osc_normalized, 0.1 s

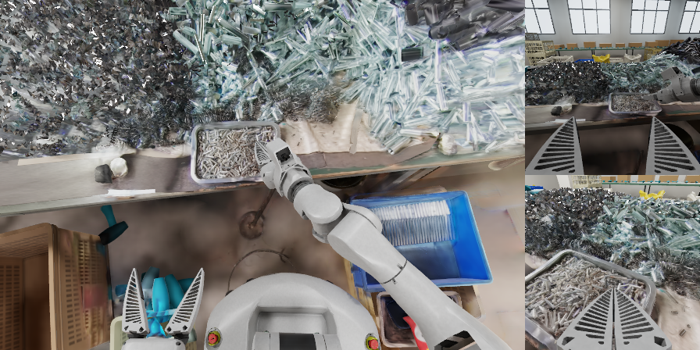R 686 113 22, 68 43 -59, 53 -85 -1, 0. L 340 274 185, 93 4 -36, 4 -100 -1, 119. Camera 360 75 796, 30 3 -95, 3 -100 -2

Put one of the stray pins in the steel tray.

[0.002, -0.002, 0.000, 0.000, 0.000, 0.000, 1.00, 0.000, 0.000, 0.000, 0.000, 0.000, 0.000, -0.98]
